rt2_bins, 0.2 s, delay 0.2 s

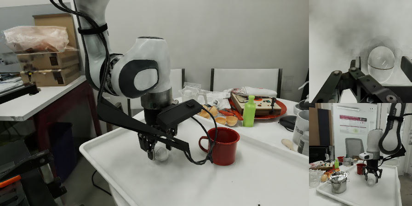R 500 33 27, 0 0 -100, -100 2 0, 65. Camera 158 -371 423, 58 71 -39, 75 -66 -7

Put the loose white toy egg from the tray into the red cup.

0 128 128 128 128 128 128 66
